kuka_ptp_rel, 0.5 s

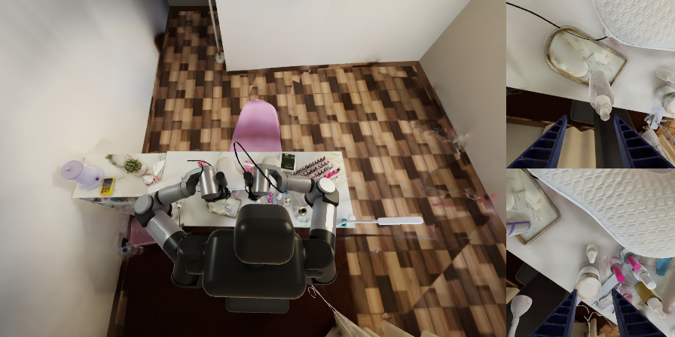R joints -75 -32 54 -110 -73 104 -43, 301 -23 183, 6 6 -100, 66 -75 0, 41. L joints -55 61 -33 -132 85 108 -1, 268 180 218, 3 -1 -100, 24 -97 1, 57. Camera 26 -4 1234, 38 2 -92, 2 -100 -1

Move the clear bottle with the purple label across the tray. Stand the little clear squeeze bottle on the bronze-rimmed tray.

R: PTP_REL {A1 -6.71, A2 -1.59, A3 7.60, A4 2.66, A5 -5.55, A6 -6.67, A7 0.60}
R: GRIP(41.0)
L: PTP_REL {A1 -5.81, A2 1.10, A3 -8.31, A4 -0.44, A5 2.31, A6 -4.93, A7 -5.12}
L: GRIP(55.9)
